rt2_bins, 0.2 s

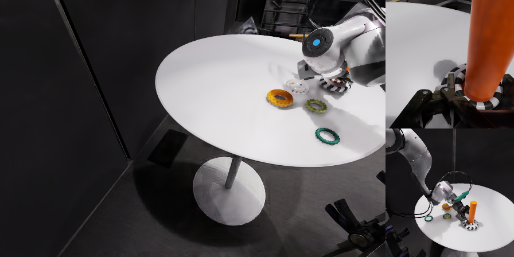R 612 -245 43, 10 -84 -53, -99 -12 0, 61. Camera 285 530 415, 62 -30 -73, -43 -90 1

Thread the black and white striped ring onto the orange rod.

0 128 128 128 128 128 128 31
